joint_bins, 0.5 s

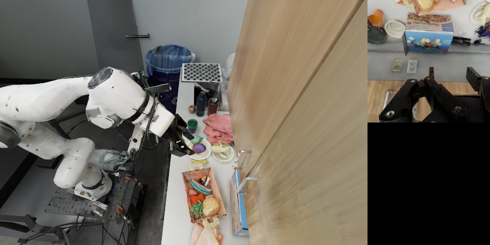R joints 1 -24 -5 -109 4 123 -10, 558 -24 553, 61 6 -79, -10 99 -1, 57. Camera 573 -356 1057, -8 65 -76, 99 12 0

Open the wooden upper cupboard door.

130 149 104 160 161 157 94 129
